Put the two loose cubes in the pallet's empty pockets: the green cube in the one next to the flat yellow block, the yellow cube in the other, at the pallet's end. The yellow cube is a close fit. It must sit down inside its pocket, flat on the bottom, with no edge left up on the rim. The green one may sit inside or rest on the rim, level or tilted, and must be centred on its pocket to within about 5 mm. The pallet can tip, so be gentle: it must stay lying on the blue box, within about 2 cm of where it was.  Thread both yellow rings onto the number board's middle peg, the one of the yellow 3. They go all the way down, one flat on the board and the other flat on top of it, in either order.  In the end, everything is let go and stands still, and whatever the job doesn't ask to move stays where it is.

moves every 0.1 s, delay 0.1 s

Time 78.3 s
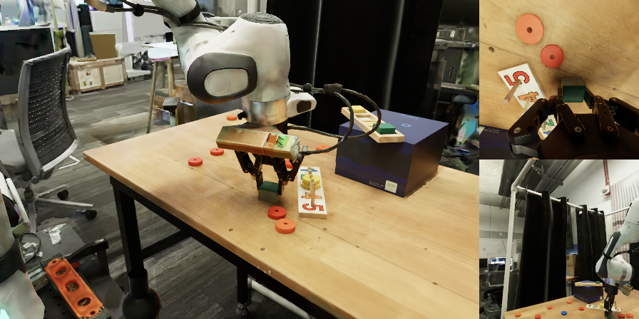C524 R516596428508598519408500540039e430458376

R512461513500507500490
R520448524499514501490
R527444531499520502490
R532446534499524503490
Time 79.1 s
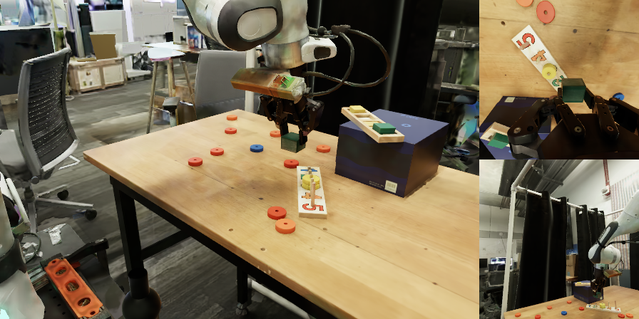C524 R530572443516597519426499567039e429458376

R545474524496528503490
R547475523496528502490
R547476521496527502490
R547478519495526502490
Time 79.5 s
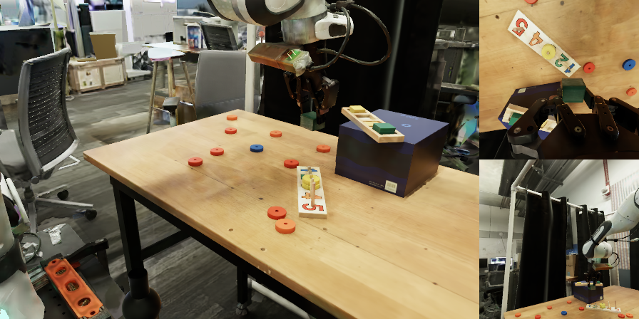C524 R541563451519597515447497584039e433461381

R540483515495521502490
R541484513495519502490
R543485513495519502490
R544485512495519501490
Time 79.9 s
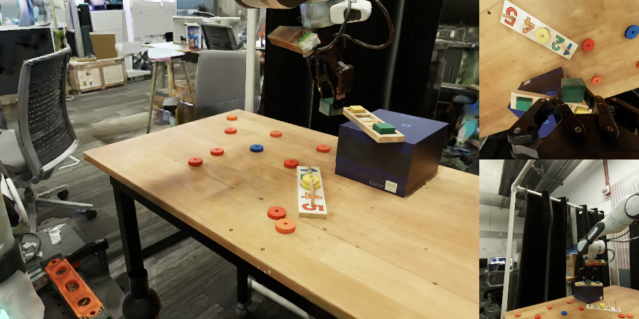C524 R552557457520597511465497593039e440466388

R545491511495518501490
R542498509495516501490
R538503507496513501490
R533505505496511501490
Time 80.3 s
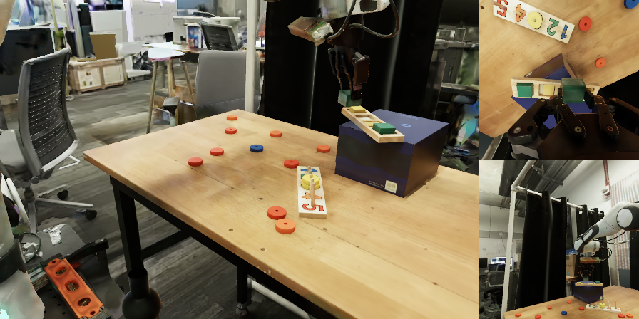C524 R563554461521598507479498598039e446473394

R528504503497510502490
R520502500498508502490
R513503497498506502490
R508505496498504502490
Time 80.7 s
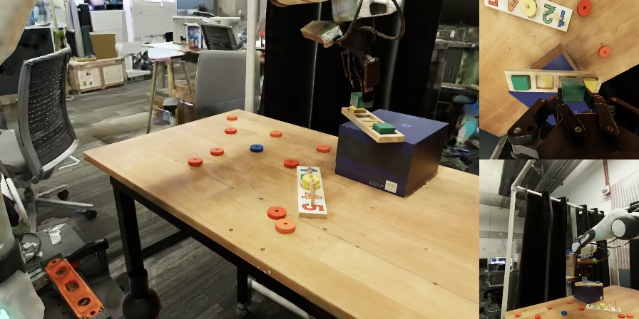C524 R569556463522597504485499599039e452479399

R505507495498504503490
R504508494499504503490
R504509494499504503490
R504509494499503502490
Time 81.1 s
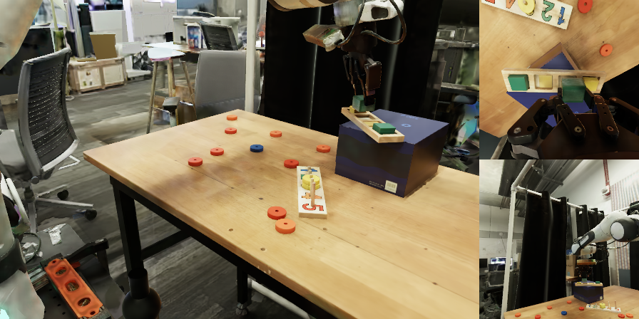C524 R570558463522598503486500599039e453481400

R504506494499503502490
R504503495499503502490
R504500495499503501490
R504499495500503501490
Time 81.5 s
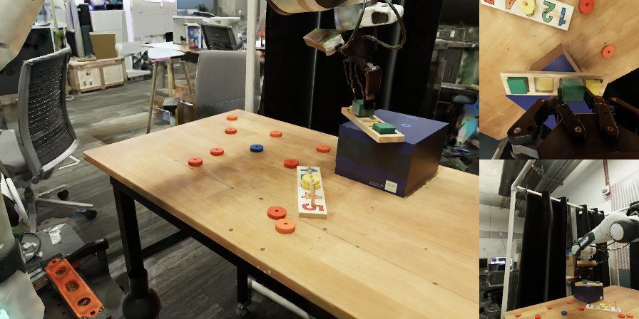C524 R570560463521598503486500599039e453482400

R504499495500503501490
R504499495500503501490
R503499496500503501490
R501500498
hold
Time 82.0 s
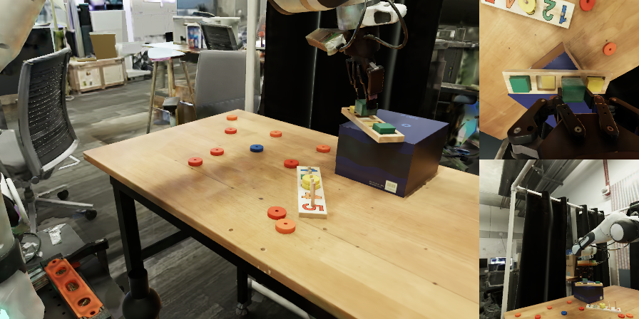C524 R572560462521598503488500599039e454482400

R498501501
hold
hold
hold
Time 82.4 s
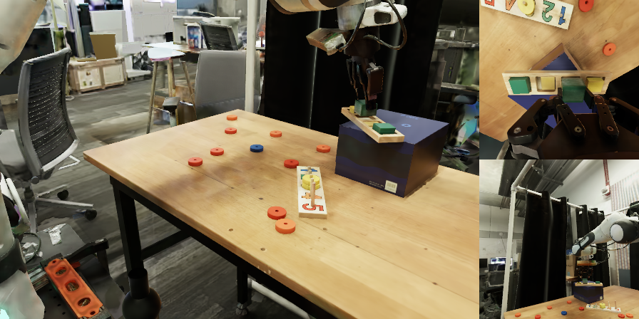C524 R571560462520598503489500599039e454483400

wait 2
R501501499
R502503499
R502504499
R501505500
R501505500
R501504501
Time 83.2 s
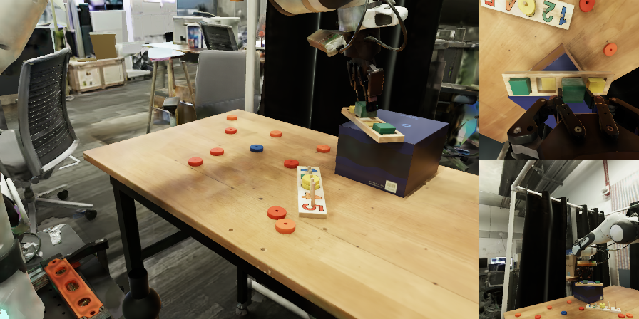C524 R571561462520598502489500599039e455483400

R502503501
R502502501
R502501501
R502501501
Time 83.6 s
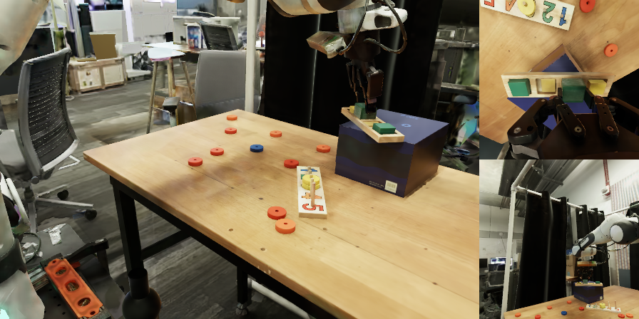C524 R571562462520598502489500599039e455483400

R502502501
R502502501
R502503501
R502503501
R502503501
R502503501
R502503501
R502503501
R502503501
R501503500
R500503499
R500503499
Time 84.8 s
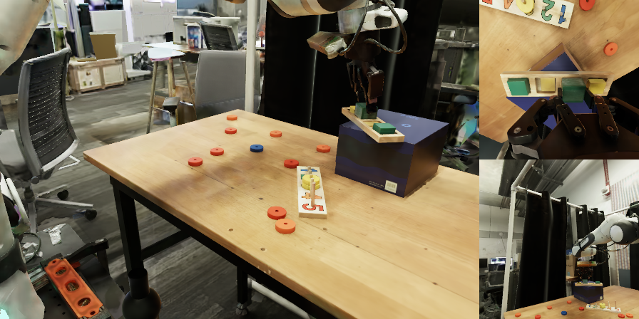C524 R572562462520598502489500599039e455484400

R499503499
R499503499
R499503499
R499503498
R499503498
R499503498499499501516
R499502498499499501516
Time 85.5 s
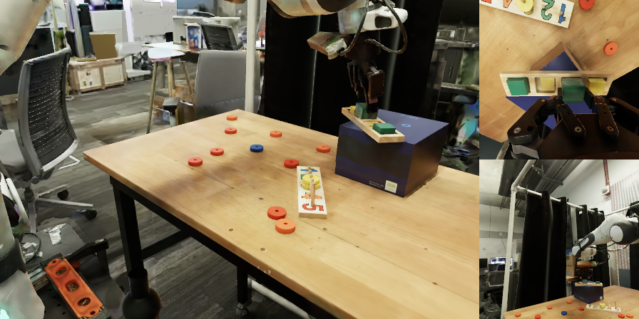C524 R572562462521598503489500599039e455484400

R499502498499499501516
R499500499499499500510
R500482500
R500467500
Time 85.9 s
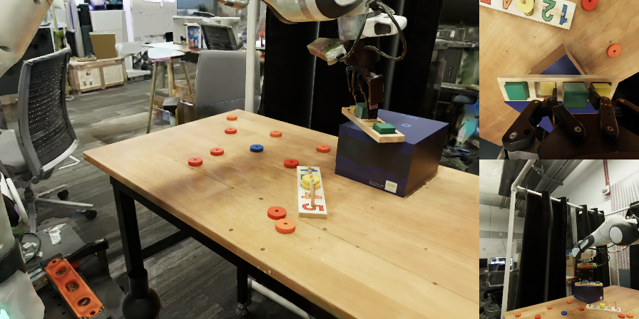C524 R572565462520598501489501599056e456485401

R498455499500499500510
R494448496500499501510
R490446493499500502525
R487448491499500502517
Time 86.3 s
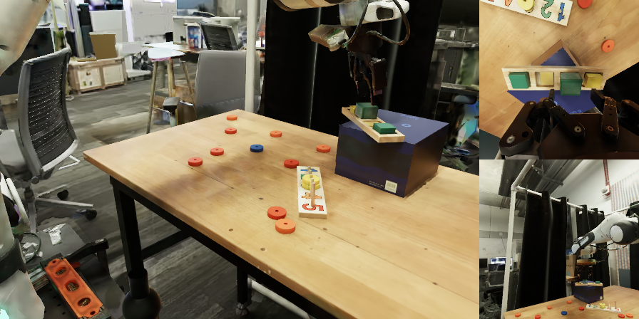C524 R573556463522598503488500599066e455483400

R488462491499500502516
R490476492498500502506
R492487493
R493492494
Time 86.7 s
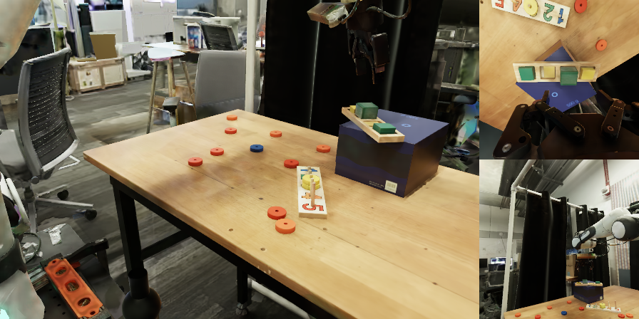C524 R571547462522598504489499599083e453480398

R494493495
R494493495
R495492496
R496492498
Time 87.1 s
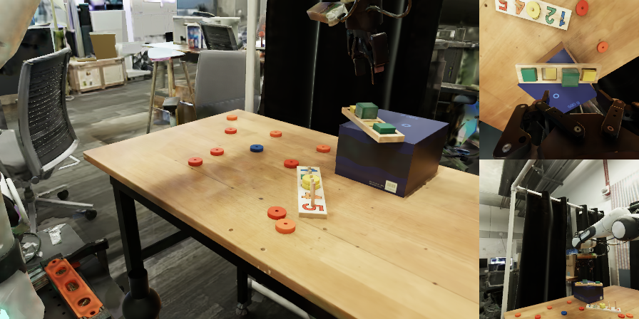C524 R571547461520598502489500599083e453480398

R497494499
R498497500
hold
hold
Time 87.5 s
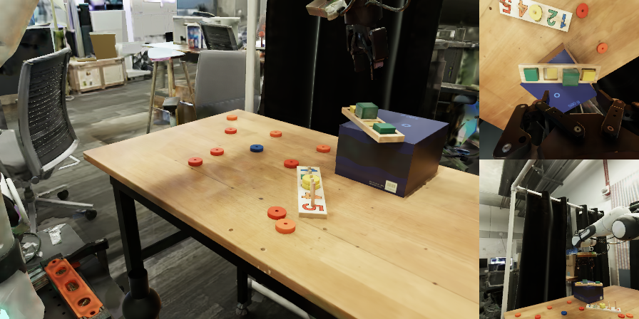C524 R570545461520598502489501599083e453480398

hold
hold
hold
hold
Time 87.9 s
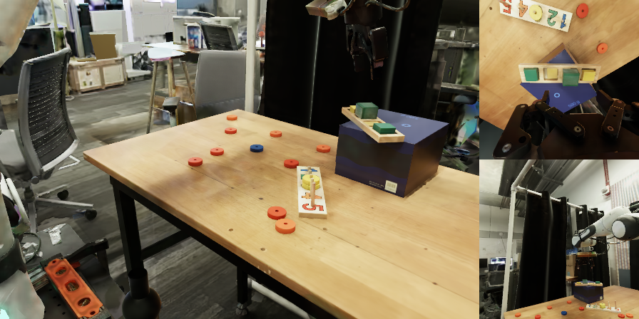C524 R570545461520598502488501599083e453480398

hold
hold
hold
hold
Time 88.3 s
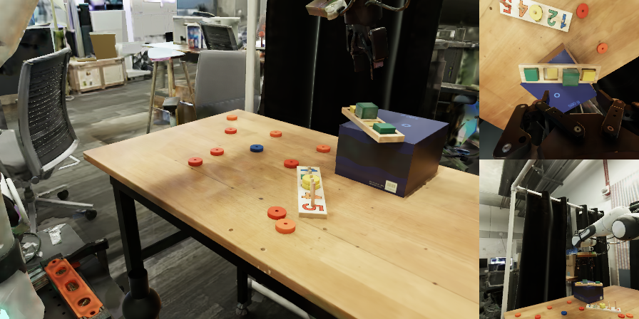C524 R570545461520598502488501599083e453480398

hold
hold
hold
hold
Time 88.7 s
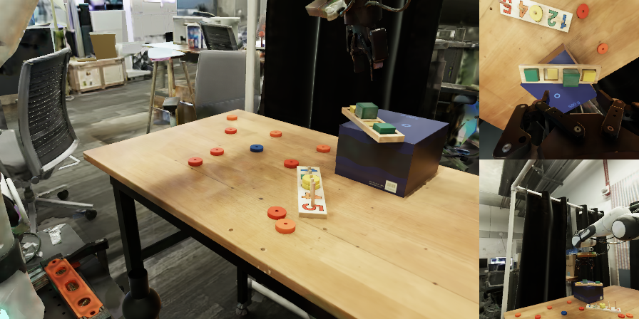C524 R570545460520598501489501599083e453480398

done
